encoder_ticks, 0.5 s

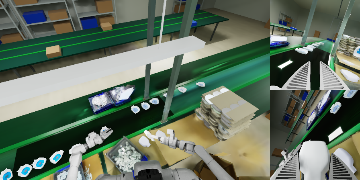R joints -102 -59 34 -134 119 -38 -2, 375 -103 186, 51 77 -39, 17 -53 -83, 84. L joints 63 55 2 -76 -61 -4 -66, 496 270 119, 56 -82 -10, -77 -56 31, 24. Camera -113 58 1300, 69 -5 -72, -9 -100 -2
891,1372,2433,519,3400,1612,2028,84,2768,2676,2071,1182,1351,2004,1298,24

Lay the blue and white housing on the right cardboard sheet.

792,1480,2551,496,3152,1535,2172,66,2754,2739,2112,1208,1388,1960,1312,25
